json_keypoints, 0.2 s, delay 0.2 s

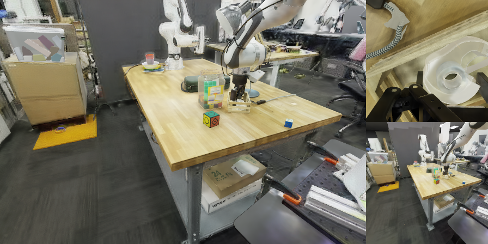R 626 -232 19, -1 -1 -100, -31 95 0, 71. Camera 24 560 453, 71 -50 -50, -59 -81 -2
{"arm": {"points": [627.8, -231.4, 138.9, 640.6, -275.7, 19.1, 612.0, -188.8, 18.8]}}

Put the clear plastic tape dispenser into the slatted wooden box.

{"arm": {"points": [626.1, -231.1, 137.0, 634.9, -258.5, 17.1, 616.9, -204.2, 17.0]}}
